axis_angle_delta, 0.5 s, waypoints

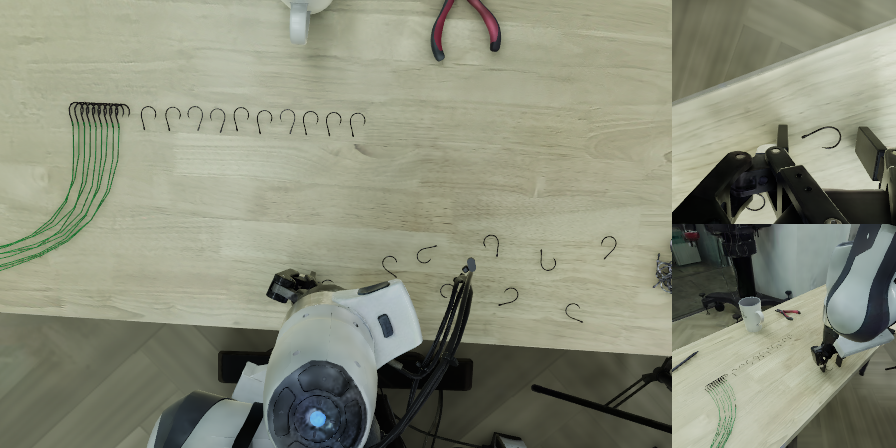R 450 7 11, -1 0 -100, 41 91 0, 54. Camera 645 -10 751, -15 2 -99, 1 -100 -2

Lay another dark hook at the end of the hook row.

position: -0.1 -0.1 0.0; rotation: -0.07 -0.72 0.69 0.3; gripper: 1.4
